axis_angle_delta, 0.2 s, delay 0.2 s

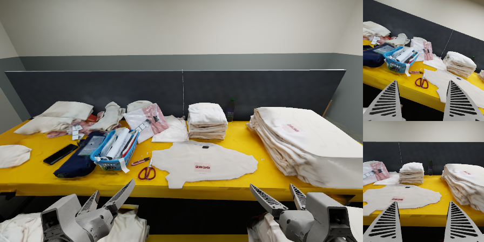R 352 -267 215, 94 -2 -34, -2 -100 0, 119. L 356 253 214, 94 -1 -34, 10 -94 32, 119. Base. Camera 45 26 651, 87 0 -50, 0 -100 -1

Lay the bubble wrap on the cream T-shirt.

right position: 0.0 0.0 0.0
left position: 0.0 0.0 0.0; gripper: 11.9
base: 2.0 -0.2 0.0
